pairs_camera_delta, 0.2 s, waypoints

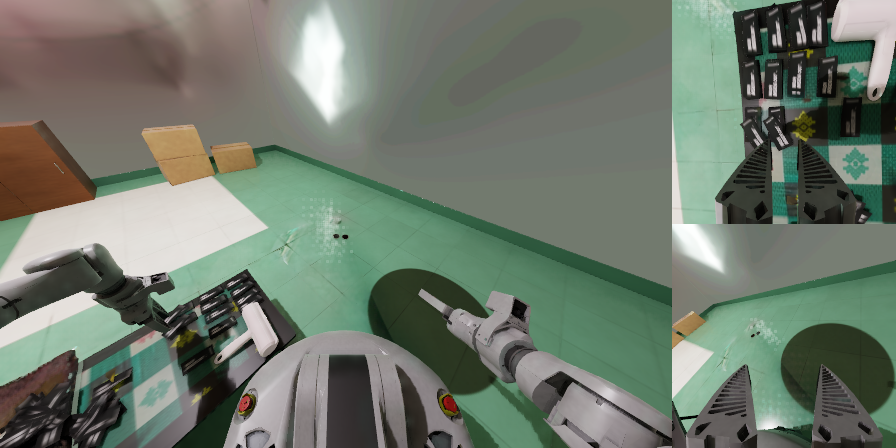R 307 234 545, 1 4 100, 86 51 -3, 119. L -585 337 645, -4 75 66, 65 53 -55, 47. Base. Camera 733, 0 -81 -59

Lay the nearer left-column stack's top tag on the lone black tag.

R: position x=+0 y=+0 z=+0 | L: position x=-4 y=+3 z=+1 rotation rx=-0.5 ry=-0.1 rz=+0.8 grip=+2 | base forward=+0 left=+0 turn_left=+0.0
